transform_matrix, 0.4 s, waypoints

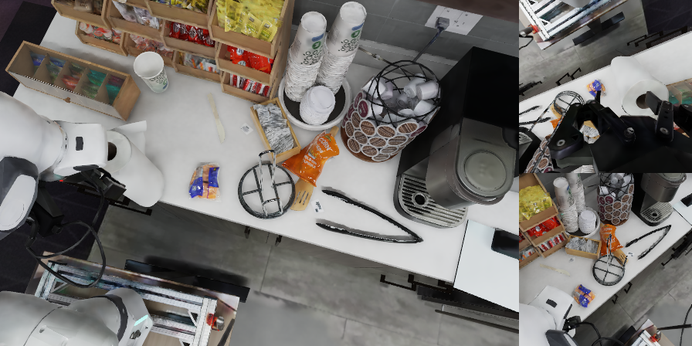R 301 6 520, 6 -2 -100, 43 90 0, 80. Camera 199 -334 1177, 27 6 -96, 23 -97 0
matrix: -0.900 0.431 0.060 0.301 0.430 0.902 -0.025 0.006 -0.065 0.004 -0.998 0.520; gripper: 0.080

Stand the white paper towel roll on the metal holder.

matrix: -0.528 0.844 0.098 0.309 0.817 0.536 -0.214 0.025 -0.233 -0.032 -0.972 0.525; gripper: 0.073
